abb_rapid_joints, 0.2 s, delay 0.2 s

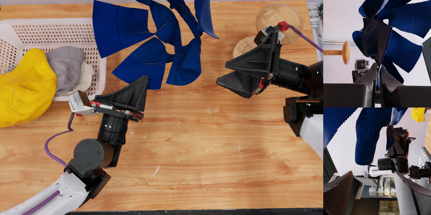R joints -1 99 58 53 -73 109, 375 -138 310, 30 95 6, -10 10 -99, 65. L joints -41 92 36 66 -24 -96, 371 42 275, 95 -26 16, -10 23 97, 4. Camera 149 1 823, 28 0 -96, -2 -100 0
T_ROB_R: MoveAbsJ [-0.7,98.6,58.1,53.4,-73.1,109.4], vmax, fine, tool0;
T_ROB_R: g_MoveTo 65.3;
T_ROB_L: MoveAbsJ [-40.6,91.6,36.0,66.1,-24.4,-96.4], vmax, fine, tool0;
T_ROB_L: g_MoveTo 4.1;

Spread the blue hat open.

T_ROB_R: MoveAbsJ [-0.8,98.6,57.6,53.7,-73.2,109.5], vmax, fine, tool0;
T_ROB_R: g_MoveTo 65.7;
T_ROB_L: MoveAbsJ [-40.2,91.5,36.1,65.2,-23.5,-96.4], vmax, fine, tool0;
T_ROB_L: g_MoveTo 0.0;
